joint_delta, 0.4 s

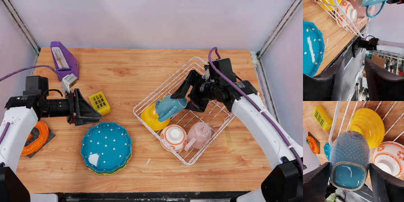R joints 16 94 80 -40 -23 47, 361 -107 199, 41 53 -75, -24 -73 -64, 65. L joints 7 85 64 -49 64 -13, 285 182 216, 26 -88 -41, -3 -43 90, 33. Camera -14 13 891, 47 -2 -88, 0 -100 2

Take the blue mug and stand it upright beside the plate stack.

R479429347790301633459 L431455427856508136501
